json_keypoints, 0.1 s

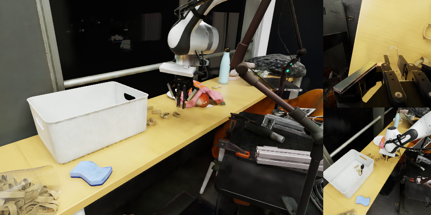R 550 22 103, 4 6 -100, 100 -5 4, 22. Camera 231 794 430, 44 -82 -38, -88 -47 0
{"arm": {"points": [544.8, 15.1, 222.8, 528.6, 23.4, 102.3, 570.8, 21.1, 103.9]}}

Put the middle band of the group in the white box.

{"arm": {"points": [592.3, 51.1, 292.6, 587.1, 62.2, 172.8, 607.4, 61.3, 173.6]}}
